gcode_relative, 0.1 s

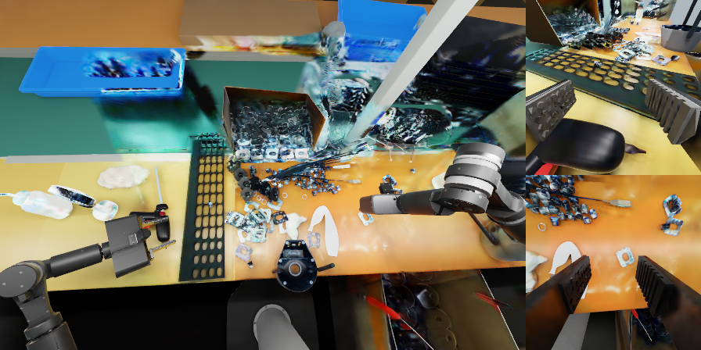R 461 -246 153, 22 -10 -97, -4 -99 10, 45. L 427 360 71, 35 -84 -43, -92 -38 0, 68. Camera 323 120 735, 38 -7 -92, -5 -100 6

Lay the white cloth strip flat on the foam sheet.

T1 G91 G1 X16.5 Y-31.9 Z2.4 A-0.3 B0.5 C-0.8 S52.6
T2 G91 G1 X1.7 Y-27.2 Z-0.8 A1.3 B0.7 C-3.2 S62.9
